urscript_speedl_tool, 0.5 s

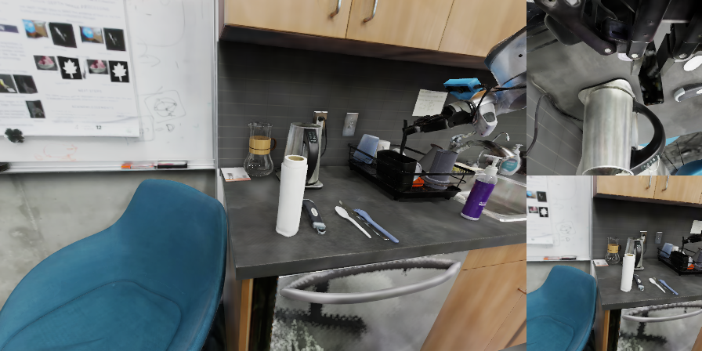R 488 112 752, -87 45 19, -22 -1 -98, 20. Camera 370, 3 38 93, 100 -7 0

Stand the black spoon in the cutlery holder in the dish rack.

speedl(in_tool([0.028, -0.001, 0.008, 0.01, 0.01, 0.00]), a=5)
rq_move(254)
